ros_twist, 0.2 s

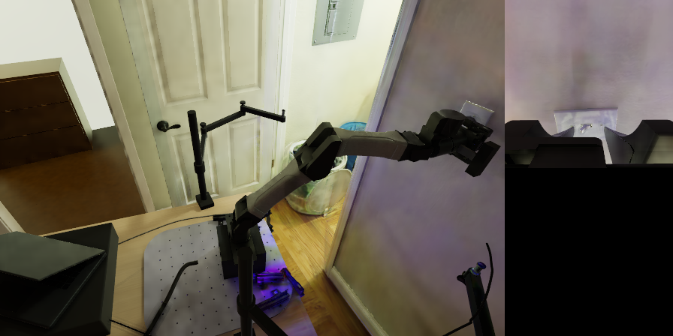R 683 -1 351, 99 16 -4, -4 0 -100, 59. Camera -86 -562 771, 17 76 -62, 98 -22 0

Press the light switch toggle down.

twist: {linear: {x: 0.001, y: 0.001, z: -0.004}, angular: {x: 0.00, y: 0.00, z: 0.00}}
gripper: {position: 0.060}
